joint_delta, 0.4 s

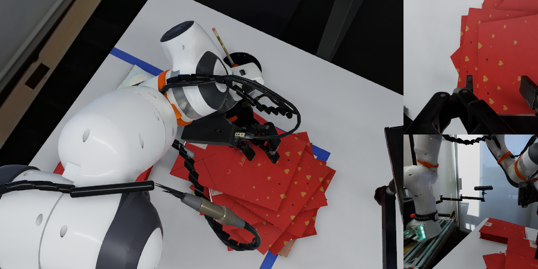R joints 5 20 -19 -117 -36 118 29, 487 -259 178, -33 -55 -77, 24 74 -63, 61. Camera 50 -183 1251, 40 5 -91, 12 -99 0

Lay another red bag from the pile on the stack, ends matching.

R526602535639583357510499
